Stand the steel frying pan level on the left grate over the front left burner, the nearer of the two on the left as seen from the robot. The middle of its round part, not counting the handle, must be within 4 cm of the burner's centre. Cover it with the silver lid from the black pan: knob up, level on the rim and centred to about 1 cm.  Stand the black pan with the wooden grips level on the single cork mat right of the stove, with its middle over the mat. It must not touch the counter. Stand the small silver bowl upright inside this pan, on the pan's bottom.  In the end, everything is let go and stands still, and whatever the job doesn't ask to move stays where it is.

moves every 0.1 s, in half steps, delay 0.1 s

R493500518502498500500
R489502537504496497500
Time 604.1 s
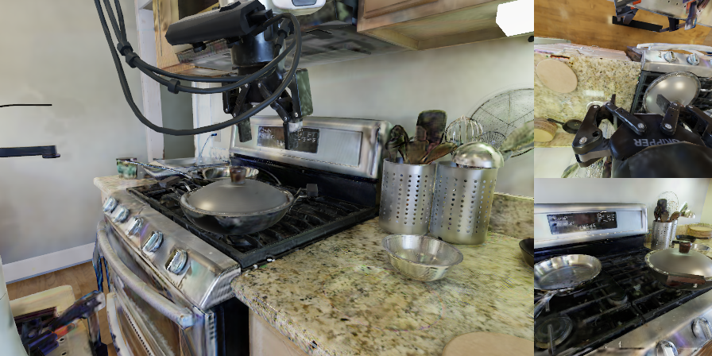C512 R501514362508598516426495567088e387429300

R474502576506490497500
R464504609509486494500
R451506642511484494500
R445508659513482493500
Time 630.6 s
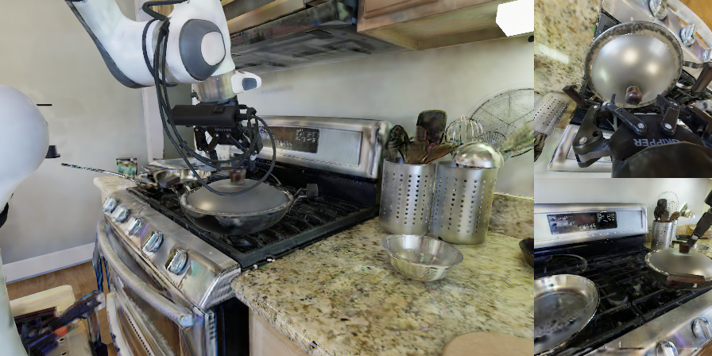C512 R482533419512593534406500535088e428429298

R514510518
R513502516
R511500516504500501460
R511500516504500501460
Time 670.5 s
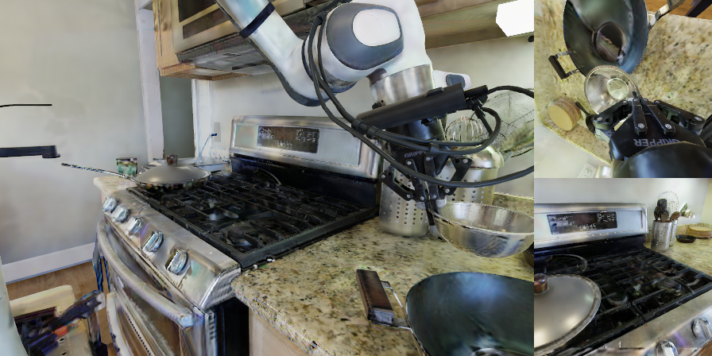C512 R565540353524595481424531557004e442432343

R489552358501534504497
R495572377500532502497
R503588408502526500497
R509598431502522500497
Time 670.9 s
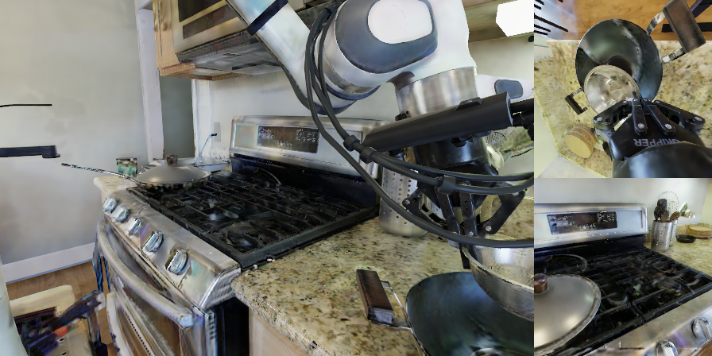C512 R563546330519595476435530570004e444432339

R513596461502514500497
R513588483502508500497
R514570499
R514554508
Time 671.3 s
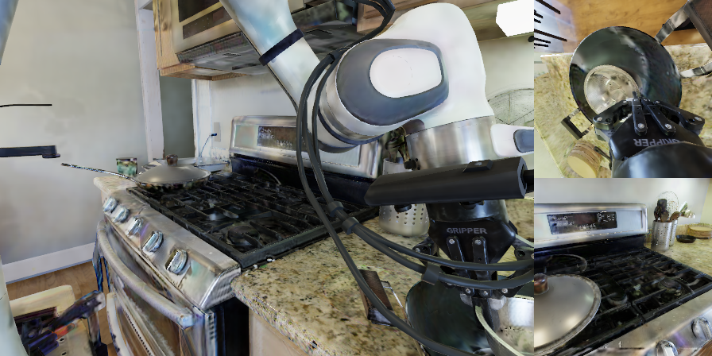C512 R563559322517595475440531574004e450436342

R512534508
R511518506
R511508504
R511506504
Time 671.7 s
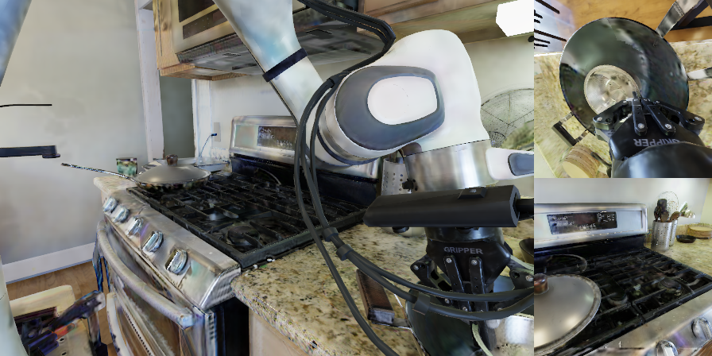C512 R563564322517595474440531574004e453438344

R511506504504500499526
R509506504502500502526
R507506503500498502523
R506504501500498502513
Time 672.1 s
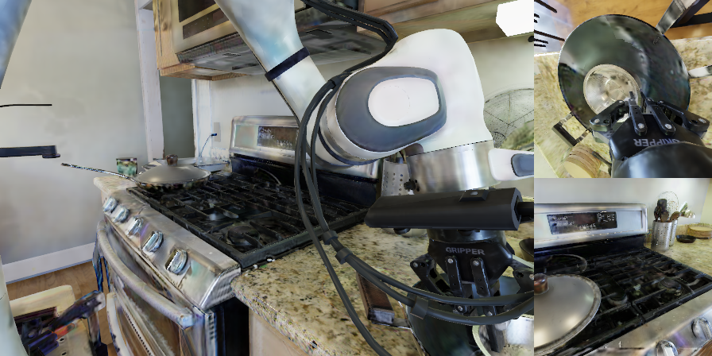C512 R564564323518595476441530575022e453438344

R504504499
hold
hold
hold
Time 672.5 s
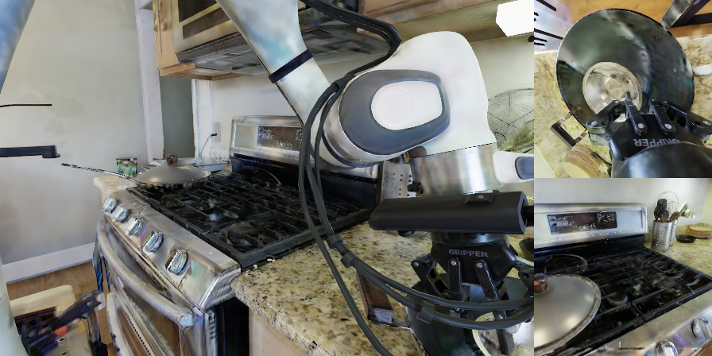C512 R565565323518595476441530575030e454439344

R496498501
R496498501
R496498501
R496498501
R493478505
R490456510
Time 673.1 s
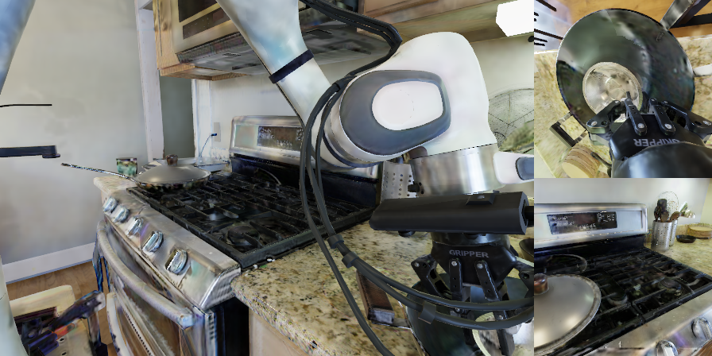C512 R565565323517596476441530575030e454439344

R483416517500500500517
R476378523500500498517
R474356521500502498540
R469348520500502498534
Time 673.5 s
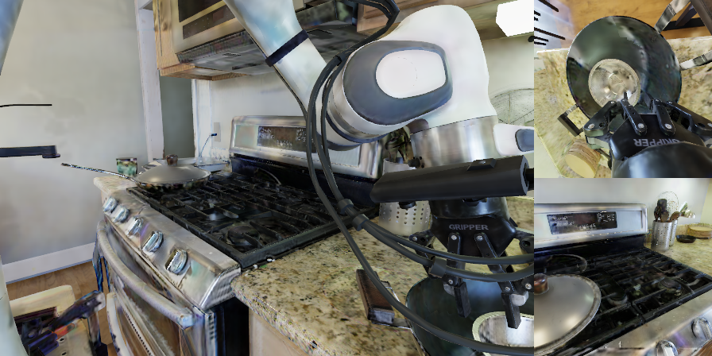C512 R565555326517596476440530574045e450436342

R472376511500504498540
R474406505500504498535
R480448500500504498526
R485476497498504498516
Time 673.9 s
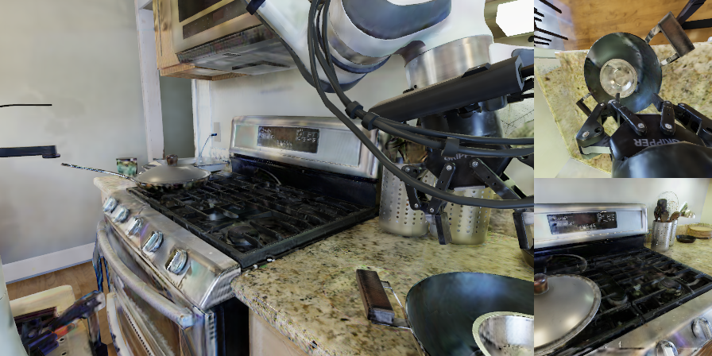C512 R562537328517596477439529574077e440430336

R489492496498504498506
R491498496
R491500496
R491500496
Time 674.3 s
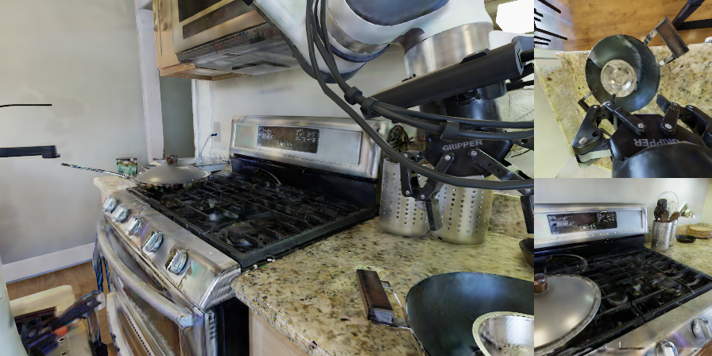C512 R562535328517596477440528575088e439429334

R491500498
R492500500
R494500499
R496498499
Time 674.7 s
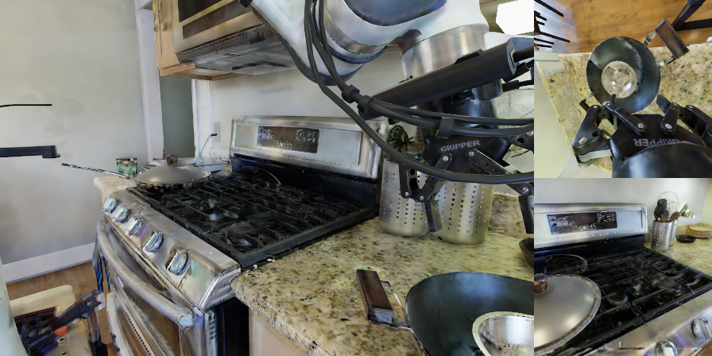C512 R561535328517595475441530575088e438429334

hold
hold
hold
hold
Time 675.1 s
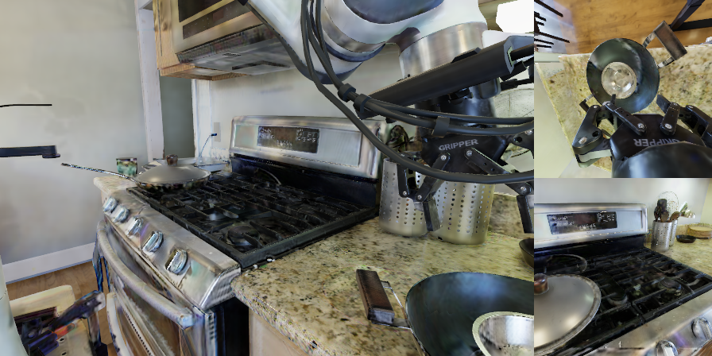C512 R560534328517596476441529575088e438428334

hold
hold
hold
hold
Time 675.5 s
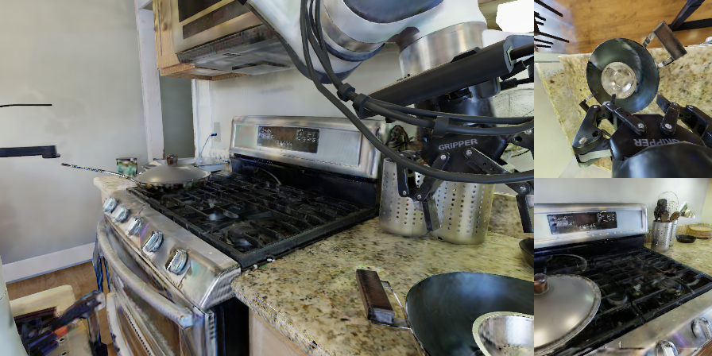C512 R560534328517596476441529575088e437428334

hold
hold
hold
hold
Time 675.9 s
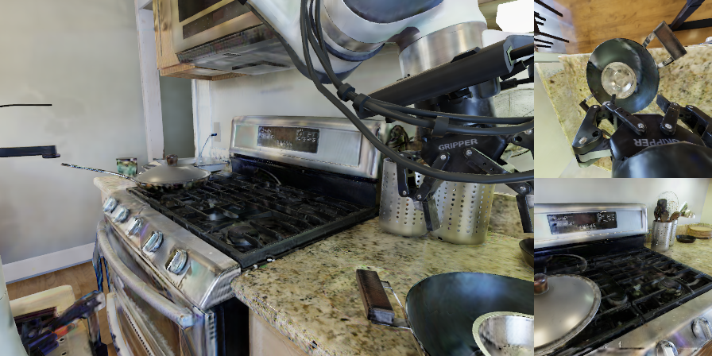C512 R560534328517596476441529575088e437428334

hold
hold
hold
hold
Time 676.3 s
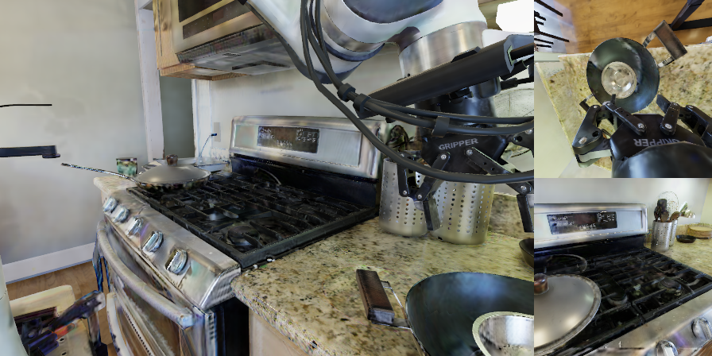C512 R561534328517596476441530575088e437428334

done
